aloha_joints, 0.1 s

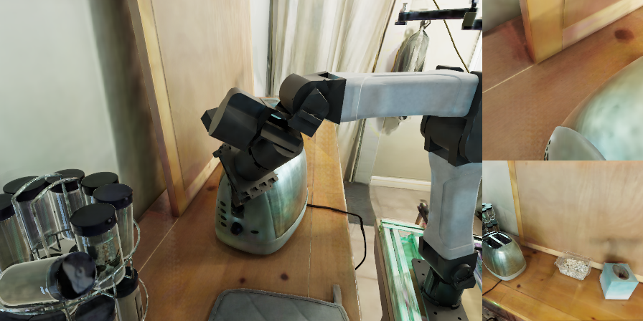R joints 25 103 103 -61 39 45, 404 97 122, 62 -41 -67, -52 -85 4, 0. Camera 258 524 422, 28 -86 -43, -95 -30 -1
[0.438, 1.791, 1.799, -1.060, 0.687, 0.779, 0.00]

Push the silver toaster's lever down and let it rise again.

[0.440, 1.772, 1.737, -1.002, 0.666, 0.786, 0.00]
